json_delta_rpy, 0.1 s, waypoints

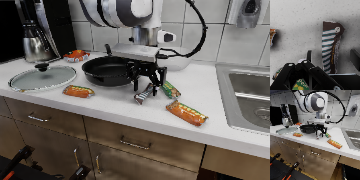R 493 -202 22, -1 0 -100, 19 98 -1, 71. Camera 9 -336 293, 83 30 -47, 33 -94 -2

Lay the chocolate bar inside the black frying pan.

{"arm": {"position": {"x": -0.5, "y": 1.2, "z": -4.4}, "grip": 0.30}}
